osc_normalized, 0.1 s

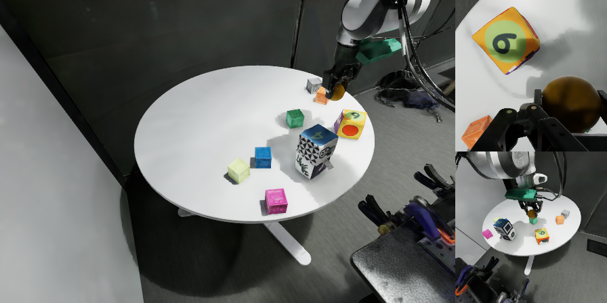R 597 -25 177, 1 1 -100, -4 100 1, 56. Camera 139 553 602, 66 -24 -71, -42 -90 -8

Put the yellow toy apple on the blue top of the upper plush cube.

[-0.048, 0.076, 0.026, 0.000, 0.000, 0.000, 0.63]
